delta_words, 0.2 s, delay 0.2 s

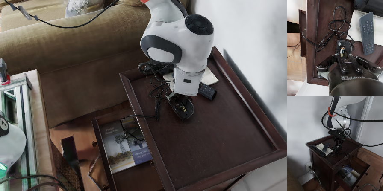R 130 725 448, 0 100 0, 85 0 52, 25. Camera 1026, 0 83 55, 100 0 0

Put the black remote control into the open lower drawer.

R right 2 up 46 away 9 tipaway 1 ccw 4 open 8
